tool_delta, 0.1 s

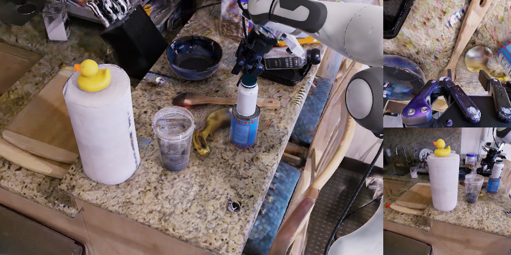R 133 881 1025, -40 91 -10, 19 -2 -98, 54. Camera 983, 0 73 69, 100 0 0

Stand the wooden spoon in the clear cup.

R550514494513490521500
